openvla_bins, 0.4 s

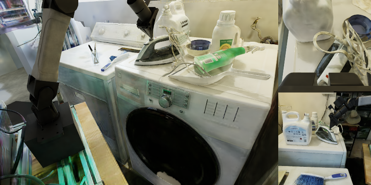R 58 -276 768, 53 29 80, 73 32 -60, 0. Camera 338, -8 -83 -55

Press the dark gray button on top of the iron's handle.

126 137 130 128 129 129 0
